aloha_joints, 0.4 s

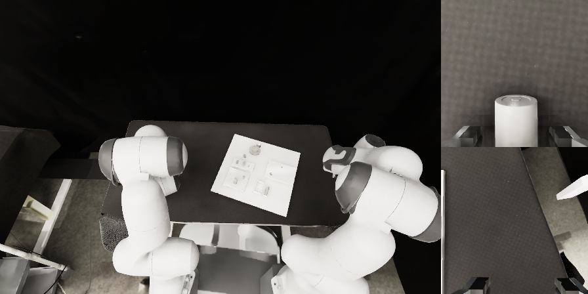R joints -33 5 5 -143 -1 147 34, 419 -468 158, 0 0 -100, -28 -96 0, 53. L joints 3 20 6 -155 -21 175 17, 374 342 23, 0 0 -100, 84 -55 0, 57. Camera -145 49 1152, 57 4 -82, 7 -100 1
[0.057, 0.351, 0.096, -2.706, -0.359, 3.051, 0.297, 0.73, -0.571, 0.087, 0.084, -2.489, -0.017, 2.572, 0.602, 0.68]

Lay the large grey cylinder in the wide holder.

[0.057, 0.350, 0.096, -2.706, -0.359, 3.049, 0.297, 0.22, -0.571, 0.087, 0.084, -2.489, -0.017, 2.572, 0.602, 0.68]
